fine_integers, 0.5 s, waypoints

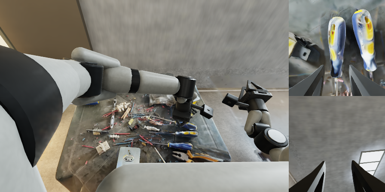R 498 -367 170, 98 -17 10, -10 0 99, 38. L 419 -104 37, -5 -10 -99, -93 37 1, 36. Base. Camera 63 61 567, 69 0 -72, -1 -100 -1
49793,-36682,16978,12181,10079,11381,3777,41911,-10352,3696,17052,-25173,837,3609,0,0,0

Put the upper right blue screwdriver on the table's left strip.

49785,-36682,16999,12171,10067,11402,3840,41748,-10329,1713,17036,-25161,805,3348,0,0,-1
